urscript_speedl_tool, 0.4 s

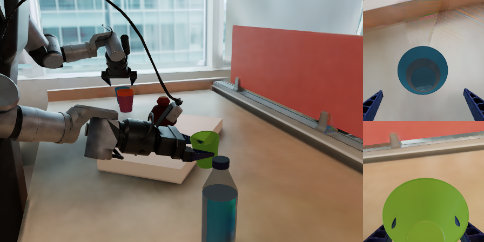R 64 359 878, 93 20 32, 31 9 -95, 71. L -303 354 1707, -4 70 71, 100 0 5, 103. Camera 467, 0 31 95, 100 1 0

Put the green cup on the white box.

speedl(in_tool([0.042, -0.388, 0.161, 0.95, -0.04, -0.25]), a=5) # right
rq_move(120) # right
speedl(in_tool([0.000, 0.000, 0.000, 0.00, 0.00, 0.00]), a=5) # left
rq_move(0) # left
